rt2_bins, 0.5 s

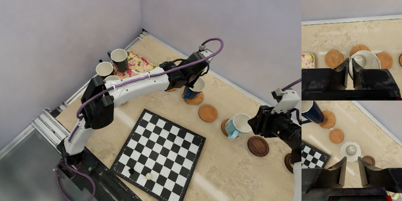R 519 -185 190, 53 48 -70, 67 -74 0, 34. L 565 112 134, 75 0 -66, -4 -100 -4, 10. Camera 142 -1 762, 32 27 -91, 62 -78 -1

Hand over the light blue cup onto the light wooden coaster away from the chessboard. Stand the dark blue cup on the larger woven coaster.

0 128 128 128 128 128 128 155 128 128 116 129 130 131 255
